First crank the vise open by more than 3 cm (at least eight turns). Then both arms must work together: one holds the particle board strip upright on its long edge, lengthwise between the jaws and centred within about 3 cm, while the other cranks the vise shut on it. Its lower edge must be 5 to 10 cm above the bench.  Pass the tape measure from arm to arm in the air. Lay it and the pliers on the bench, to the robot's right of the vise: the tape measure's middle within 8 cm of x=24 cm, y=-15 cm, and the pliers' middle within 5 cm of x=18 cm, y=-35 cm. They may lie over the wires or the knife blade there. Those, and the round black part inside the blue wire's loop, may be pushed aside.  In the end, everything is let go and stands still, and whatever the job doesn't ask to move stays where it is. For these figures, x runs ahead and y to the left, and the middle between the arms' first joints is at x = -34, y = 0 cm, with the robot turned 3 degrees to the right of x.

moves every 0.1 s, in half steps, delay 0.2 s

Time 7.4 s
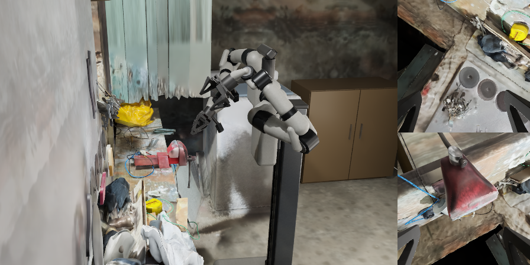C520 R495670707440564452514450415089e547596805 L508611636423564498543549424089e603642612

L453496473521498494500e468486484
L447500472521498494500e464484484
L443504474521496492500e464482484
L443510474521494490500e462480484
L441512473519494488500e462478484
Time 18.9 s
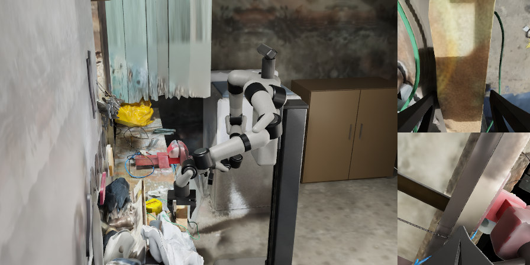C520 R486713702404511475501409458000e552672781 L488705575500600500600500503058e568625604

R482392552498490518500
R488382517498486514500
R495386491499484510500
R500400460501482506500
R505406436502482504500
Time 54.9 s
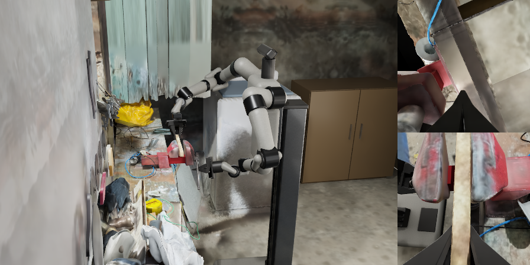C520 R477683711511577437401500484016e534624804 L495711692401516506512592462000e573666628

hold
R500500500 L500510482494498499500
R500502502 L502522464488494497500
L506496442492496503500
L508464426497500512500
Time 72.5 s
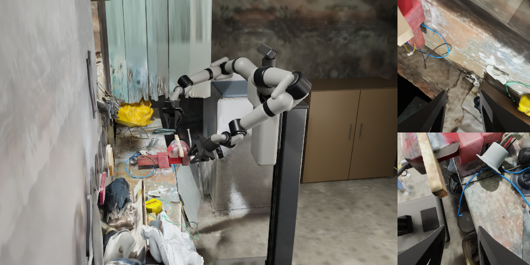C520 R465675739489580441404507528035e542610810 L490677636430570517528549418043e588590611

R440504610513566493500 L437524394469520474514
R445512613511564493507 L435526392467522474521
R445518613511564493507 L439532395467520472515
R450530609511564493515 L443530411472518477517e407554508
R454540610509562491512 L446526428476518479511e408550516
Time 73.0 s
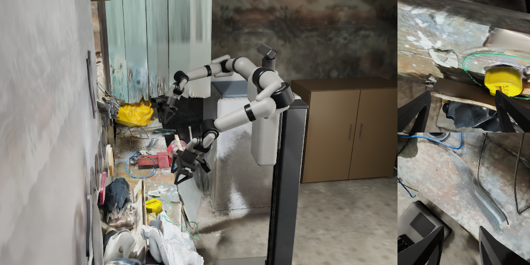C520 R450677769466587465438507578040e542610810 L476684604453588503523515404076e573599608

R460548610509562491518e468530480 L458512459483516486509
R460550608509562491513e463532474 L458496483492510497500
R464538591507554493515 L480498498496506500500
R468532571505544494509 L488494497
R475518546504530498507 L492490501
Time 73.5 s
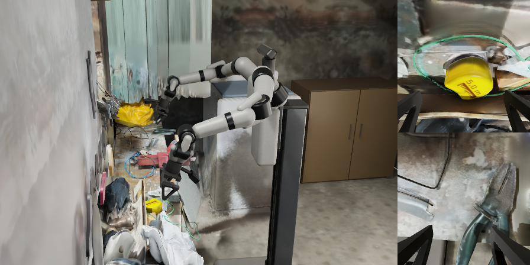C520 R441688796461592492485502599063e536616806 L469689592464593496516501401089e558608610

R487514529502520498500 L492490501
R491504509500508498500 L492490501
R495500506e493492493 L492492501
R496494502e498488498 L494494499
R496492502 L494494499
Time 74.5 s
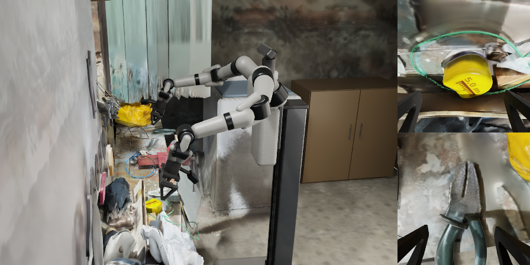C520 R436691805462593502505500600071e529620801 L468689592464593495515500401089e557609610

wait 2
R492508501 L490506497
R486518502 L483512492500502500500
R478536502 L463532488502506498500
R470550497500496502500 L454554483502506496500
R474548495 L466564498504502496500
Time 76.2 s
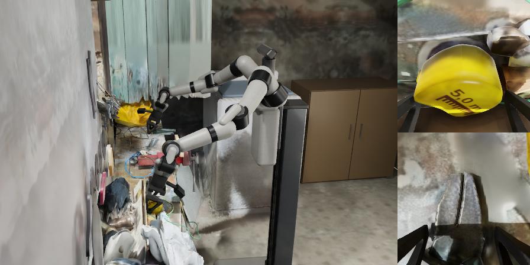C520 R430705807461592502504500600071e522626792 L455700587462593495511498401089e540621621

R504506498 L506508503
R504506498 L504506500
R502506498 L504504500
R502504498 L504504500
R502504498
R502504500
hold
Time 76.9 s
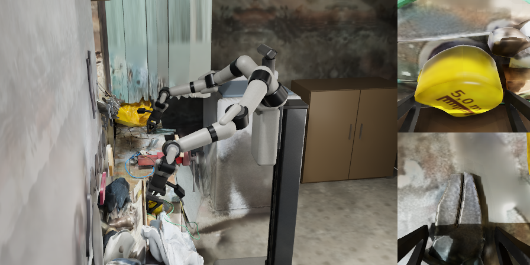C520 R430705807461592502504500600071e522626792 L455701587462593495511499401089e539621621

R502504498
hold
hold
hold
hold
hold
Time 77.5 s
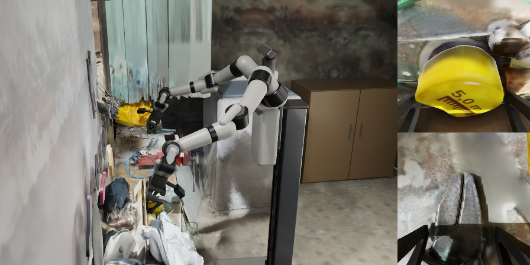C520 R430705807461592502504500600071e522626792 L455701587462593495511500401089e540621620

R502504500500500498460 L504494502
R502502500500500498460 L508484501
R503502506500502498460 L518462498
R503500506500502500460 L523436494
R503500506500502500460 L534426488
R503502506500500500460 L540428484495500506500
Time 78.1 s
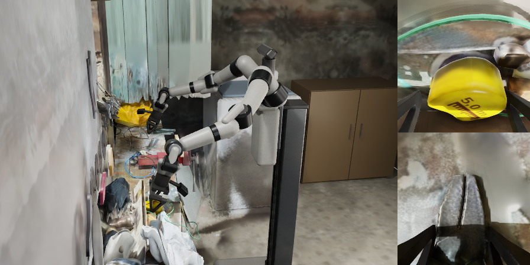C520 R429705806461592501504500600054e521626792 L460699590465594498511502401089e544619617

L536454484
L520468486
L501476494
L490482503
L490486501
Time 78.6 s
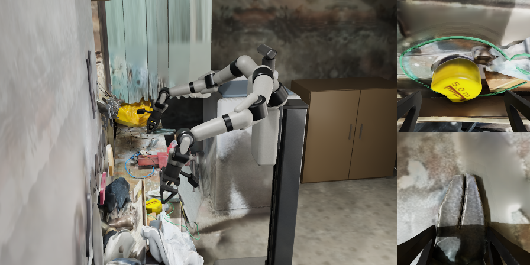C520 R429705806461592501504500600054e522626792 L469690587465594496512501401089e555609611

L490486501
L490486501
L490486499
L492490499
L496494498
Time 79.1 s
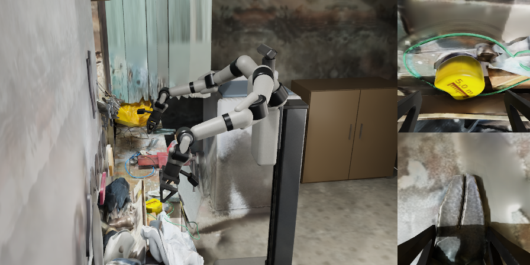C520 R429705806461592501504500600054e522626792 L468689588464593497511501401089e555609611

L498496498
hold
hold
hold
hold
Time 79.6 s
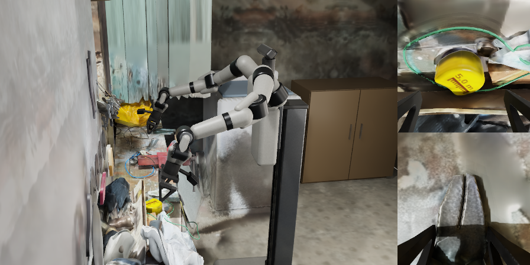C520 R429705806461592501504500600054e522626793 L468688588463593496511500401089e554609612

R504494500 L490508501
R506486499 L482514500
R511468495 L465536504
R511450493 L453550507
R506444485502472502490 L466558512
R499444476503444506490 L478554518
R497446470503434506490 L485540508
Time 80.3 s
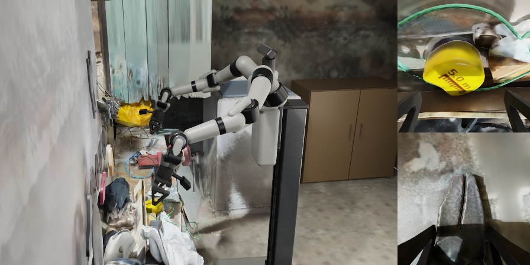C520 R435703801464593497496502600054e525624796 L459695588463593495511499401089e547615615

R492448463501432508490 L490534503
R490450459499432508490 L496526504
R491452455499432508490 L497520506
R495456451501432508490 L499512506
R498460447501432508490 L502510504
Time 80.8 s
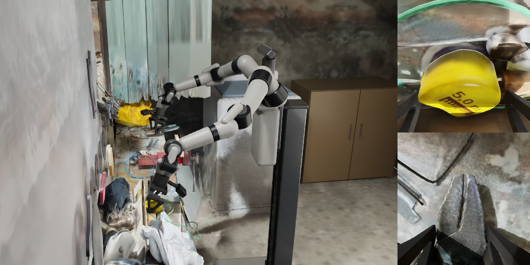C520 R439700790474593476439503579054e530617801 L456700588463593495511499401089e542620619

R498466443499432508490 L504510504
R500470444499432508490 L504510504
R500472442499432508490 L504510504
R500474442499432506490 L504510504
R494486447499442506490 L504510504
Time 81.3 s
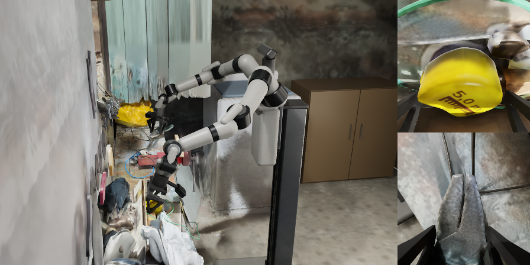C520 R444698777491593464404502529054e530616800 L456700588462593495511499401089e541620619

R487496452499454506490 L504508502
R473508467499476506490 L504506502e493496507
R466520476499494506490 L504506502e493496507
R475514485 L502504500
R491514489 L502504500
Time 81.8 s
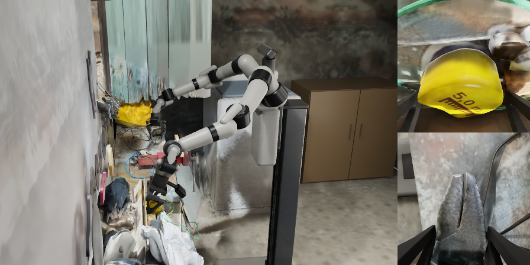C520 R443702768502593463400502498054e526620797 L456701588462592496511500401089e540620620

R494510495 L502504502
R496510496 L502504502
R500510496 L504504500
R500510496 L502504500
R500510496 L502504502
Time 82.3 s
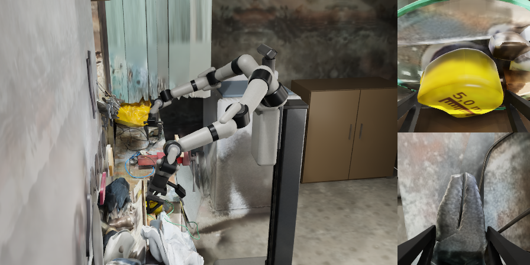C520 R440703767500593462400499499054e524622794 L456701588462592496511500401089e540620620

R500510496 L502504502
R502510496 L502504502
R502510496 L502504500
R502510496 L502504500
R502510496 L502504502
R502510496 L502504502500500498460
R502510496 L502504502500500498460
R502510496 L500502504500500500460
R502510496 L502502502500500500460
R502510496 L504502498498500498460
R502510496 L504502498498500498460
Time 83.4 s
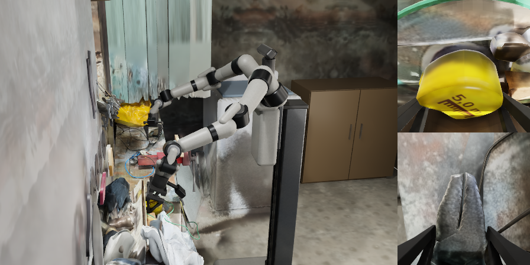C520 R440703767500593462400499499054e524622794 L456701588462592496511500401071e540620621

R502510496 L504502498
R502510496
R502510496 L504502496
R502510496 L504502498
R502510496
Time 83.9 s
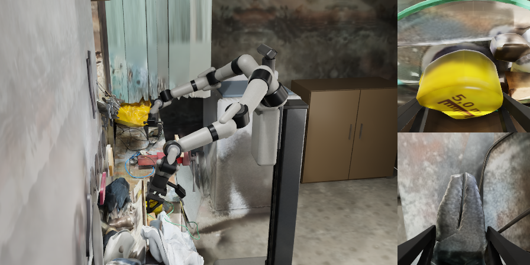C520 R440703767500593462400499499054e524622794 L456701588462593496511500401071e540620621

R502510496
R502510496
R502510496
R502510496 L504494500
R502510496 L508486501
R502510496 L514464502
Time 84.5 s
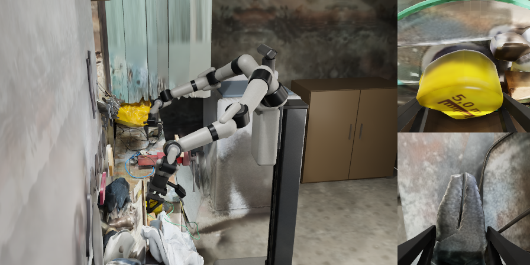C520 R440703767500593462400499499054e524622794 L456701588463593495511500401071e540619620

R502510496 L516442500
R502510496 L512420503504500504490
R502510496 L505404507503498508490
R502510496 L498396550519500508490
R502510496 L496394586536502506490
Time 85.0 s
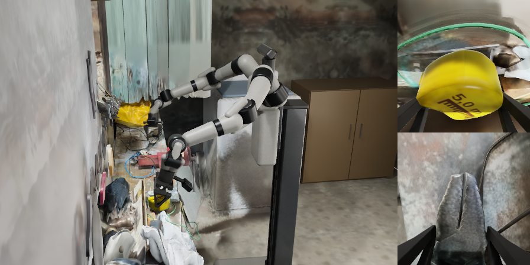C520 R440703767500593462400499499054e524622794 L464693591466594498511502401072e548612615

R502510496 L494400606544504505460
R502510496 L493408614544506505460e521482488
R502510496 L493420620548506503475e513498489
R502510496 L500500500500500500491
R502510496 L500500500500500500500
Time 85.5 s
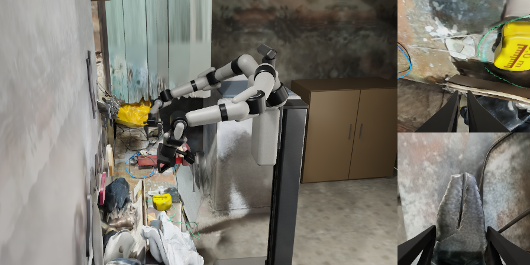C520 R440703767500593462400499499054e524622794 L464670619466588533508538408000e554604613

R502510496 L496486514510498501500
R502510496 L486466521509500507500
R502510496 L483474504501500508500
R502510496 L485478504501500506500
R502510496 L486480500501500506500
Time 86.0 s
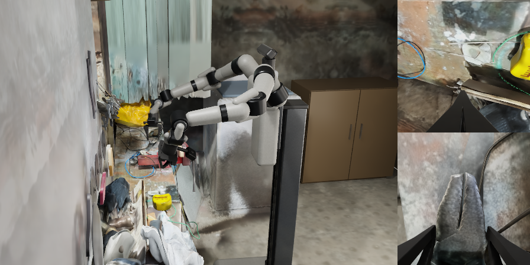C520 R440703767500593462400499499054e524622794 L467674618470589533510537408000e554605612

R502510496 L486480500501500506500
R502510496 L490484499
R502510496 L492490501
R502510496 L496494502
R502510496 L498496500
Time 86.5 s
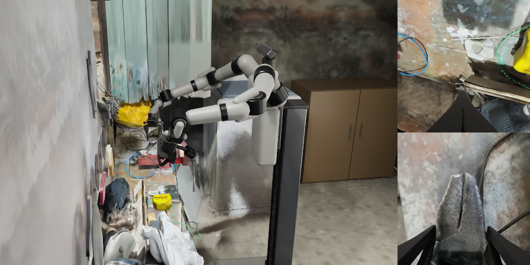C520 R440703767500593462400499499054e524622794 L465672618468589533509538408000e554605612

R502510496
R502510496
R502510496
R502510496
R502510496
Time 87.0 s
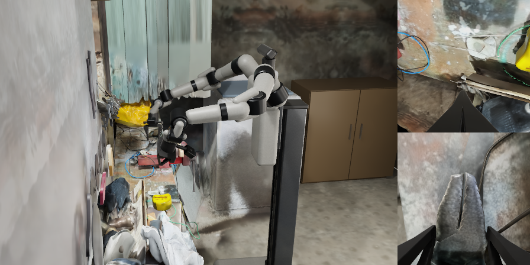C520 R440703767500593462400499499054e524622794 L465671618467588534508538408000e554605612

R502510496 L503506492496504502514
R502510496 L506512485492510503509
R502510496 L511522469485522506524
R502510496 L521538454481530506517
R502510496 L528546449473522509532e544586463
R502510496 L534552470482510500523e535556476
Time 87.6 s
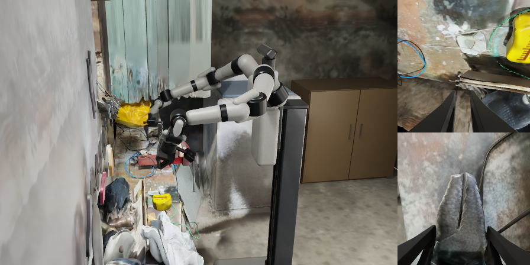C520 R440703767500593462400499499054e524622794 L464671612464589529493528404024e556608611

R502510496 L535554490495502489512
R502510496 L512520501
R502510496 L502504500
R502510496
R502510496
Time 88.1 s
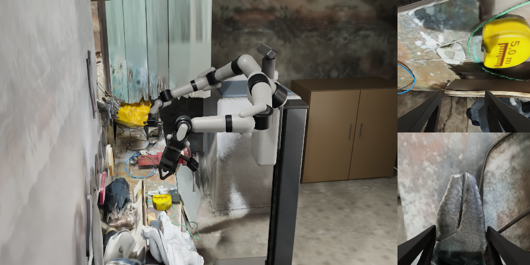C520 R440703767500593462400499499054e524622794 L468678608465591523488520403047e560617607

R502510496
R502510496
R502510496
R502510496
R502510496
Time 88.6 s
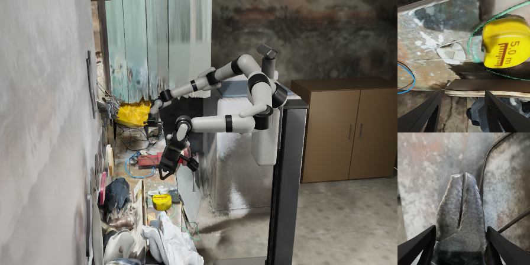C520 R440703767500593462400499499054e524622794 L468678608465591523488520403047e560617607

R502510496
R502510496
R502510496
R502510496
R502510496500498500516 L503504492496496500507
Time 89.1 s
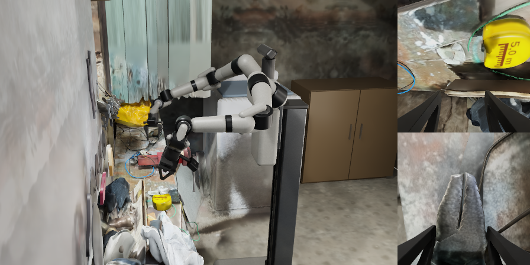C520 R440703767500593462400499499054e524622794 L468678608465591523489520403047e560617607

R502510496500498500516 L506510485494492501507
R502510496500498500514 L514522467484484500522
R496498498 L519534452478476500519
R494480499 L519534454478476500524
R494470499 L519530456478478500515
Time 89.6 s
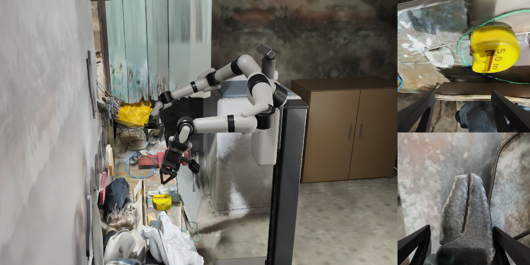C520 R441705767501593462400501498066e524622794 L470681604464592514497514401065e562616606

R496442498 L515522472486486498513
R496416496 L510516483492492499506
R507400491503494527492 L503508490494496499500
R523402478507490547492 L504506498
R540414470510486559483 L504504502
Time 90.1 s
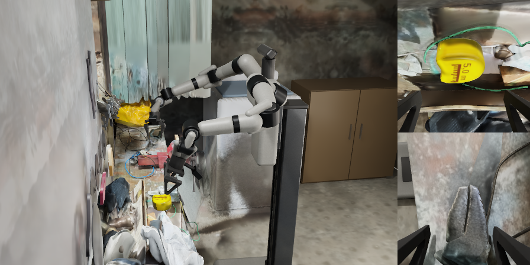C520 R443697764500592462400498496066e527617797 L472685595462593497511501401089e566614605

R543420473511488566488 L502504502
R554432466511486568482 L502504502
R559442462511486568488 L502504502
R576472454509486561483 L502504502
R588490447508486557490
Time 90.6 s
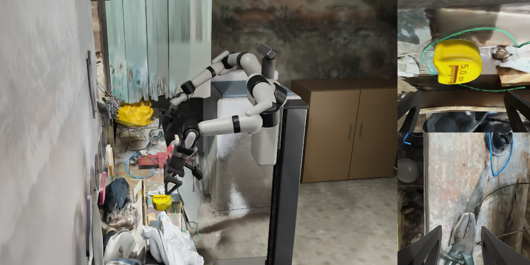C520 R457682752457583465416449481038e545601808 L472686595463593496512500401089e566614605

R595508444506488553485
R597520444506488551491
R597528438506486551488
R595530428504486551493
R572538415502486540490
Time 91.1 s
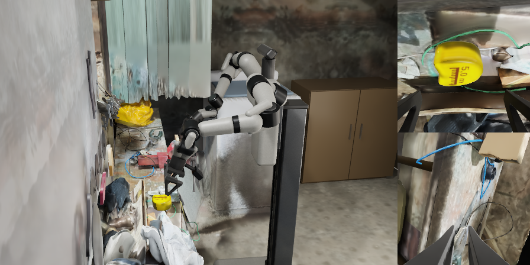C520 R483686739423554465457416466010e551607809 L472686595463593496512500401089e566614605

R548552413501488530500
R516558413502492522500e462636458
R498556411498494516500e479628453
R492554429499498510500
R490546441499498510500
